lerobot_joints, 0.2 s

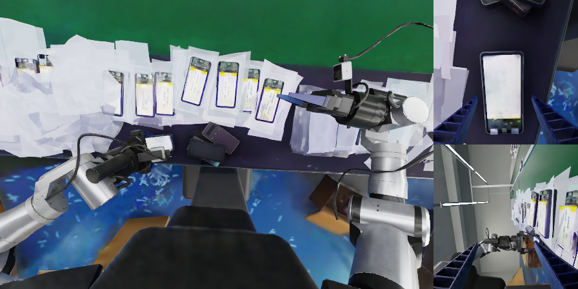R joints -19 -41 10 -57 -136 91 -113, 331 -172 211, 22 98 0, -1 0 -100, 89. L joints 10 69 -38 -134 36 58 116, 129 233 40, 6 -24 -97, -98 -17 -2, 83. Camera 311 2 716, -23 -1 -97, 6 -100 -1
{"right_j1.pos": -18.7, "right_j2.pos": -41.0, "right_j3.pos": 10.4, "right_j4.pos": -57.3, "right_j5.pos": -136.0, "right_j6.pos": 90.7, "right_j7.pos": -113.4, "right_grip.pos": 86, "left_j1.pos": 10.3, "left_j2.pos": 68.6, "left_j3.pos": -37.7, "left_j4.pos": -134.4, "left_j5.pos": 36.0, "left_j6.pos": 58.0, "left_j7.pos": 115.7, "left_grip.pos": 81}

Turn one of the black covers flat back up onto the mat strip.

{"right_j1.pos": -18.7, "right_j2.pos": -41.0, "right_j3.pos": 10.4, "right_j4.pos": -57.3, "right_j5.pos": -136.0, "right_j6.pos": 90.7, "right_j7.pos": -113.4, "right_grip.pos": 87, "left_j1.pos": 6.5, "left_j2.pos": 68.3, "left_j3.pos": -37.4, "left_j4.pos": -138.7, "left_j5.pos": 38.9, "left_j6.pos": 63.5, "left_j7.pos": 114.8, "left_grip.pos": 81}
